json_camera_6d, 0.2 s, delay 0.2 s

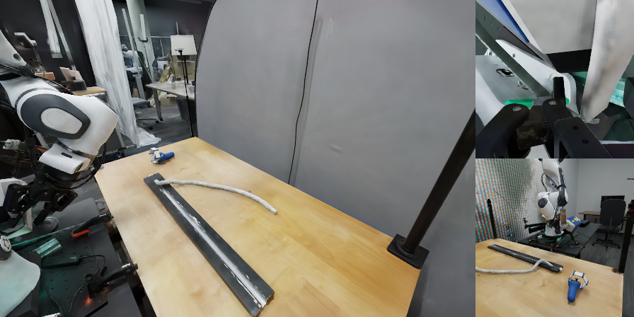R -521 154 481, -51 85 -10, 22 24 94, 47. Camera 486, -2 -88 -47
{"arm": {"position": [-0.521, 0.154, 0.481], "rotation": [-0.828, -0.463, 0.316, 0.224, 0.243, 0.944], "gripper": 0.047}}

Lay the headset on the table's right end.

{"arm": {"position": [-0.524, 0.163, 0.481], "rotation": [-0.843, -0.455, 0.288, 0.210, 0.215, 0.954], "gripper": 0.001}}
